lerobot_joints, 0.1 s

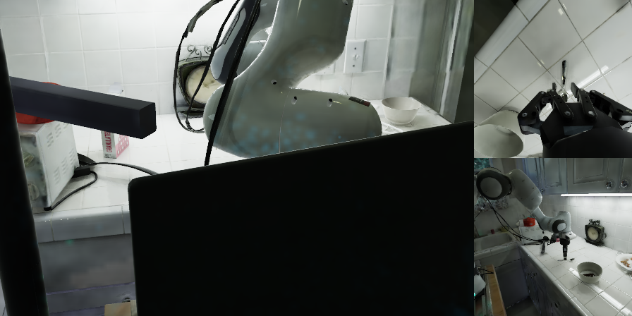R joints -31 36 24 -110 -25 141 49, 608 -77 34, -3 0 -100, 63 78 -2, 39. Camera -701 209 648, 89 -17 -43, -19 -98 0
{"j1.pos": -30.9, "j2.pos": 36.1, "j3.pos": 24.4, "j4.pos": -110.4, "j5.pos": -24.5, "j6.pos": 140.8, "j7.pos": 48.6, "grip.pos": 46}

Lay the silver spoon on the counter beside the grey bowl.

{"j1.pos": -30.5, "j2.pos": 37.7, "j3.pos": 23.7, "j4.pos": -110.1, "j5.pos": -25.5, "j6.pos": 143.5, "j7.pos": 48.7, "grip.pos": 47}
